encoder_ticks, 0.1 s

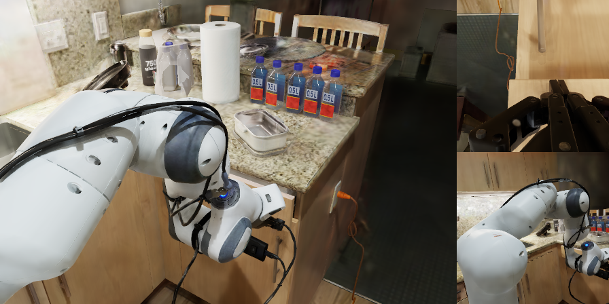R joints 0 60 0 -103 7 207 -1, 749 -23 -135, 68 -5 -73, 8 100 0, 0. Camera -47 -314 592, 76 41 -51, 47 -88 0
2047,2729,2053,871,2130,4404,2034,0

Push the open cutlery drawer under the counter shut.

2053,2776,2042,968,2134,4383,2031,0
